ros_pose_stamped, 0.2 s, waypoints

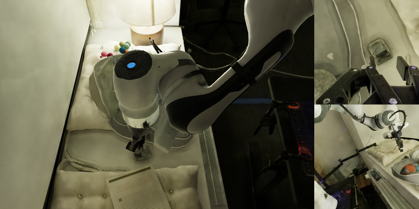R 669 163 108, 1 -8 -100, 31 95 -7, 39. Camera 582 513 744, 8 -62 -78, -99 -13 0
pose: {position: {x: 0.6689, y: 0.1632, z: 0.1082}, orientation: {x: 0.154, y: 0.987, z: -0.039, w: 0.011}}
gripper: {position: 0.0387}

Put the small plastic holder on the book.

pose: {position: {x: 0.6820, y: 0.1630, z: 0.0943}, orientation: {x: 0.041, y: 0.999, z: -0.031, w: 0.002}}
gripper: {position: 0.0436}
